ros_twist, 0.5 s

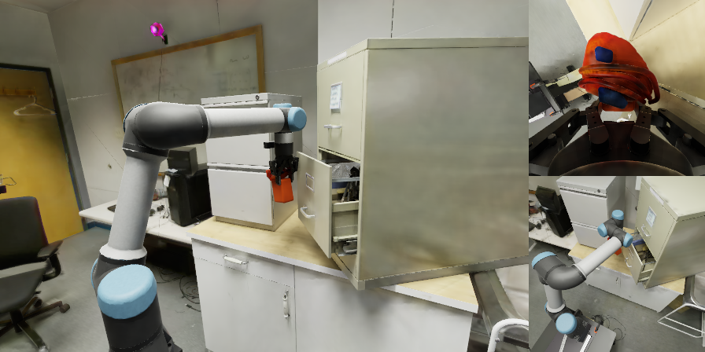R 648 -66 323, 0 1 -100, 91 -40 0, 53. Camera -253 -555 592, 81 53 -24, 54 -84 -5

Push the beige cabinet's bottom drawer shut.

twist: {linear: {x: 0.040, y: -0.047, z: 0.000}, angular: {x: 0.00, y: 0.00, z: 0.00}}
gripper: {position: 0.014}
